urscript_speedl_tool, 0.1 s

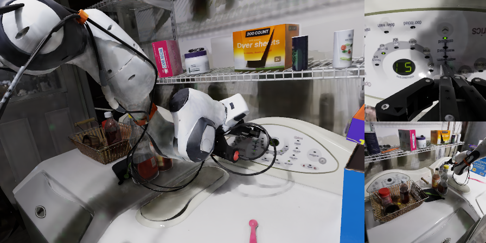R 203 302 736, 67 56 50, -60 0 80, 0. Camera 416, -4 29 96, 99 13 0

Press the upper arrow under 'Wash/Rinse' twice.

speedl(in_tool([0.022, -0.028, -0.053, 0.00, 0.00, 0.00]), a=5)
rq_move(255)
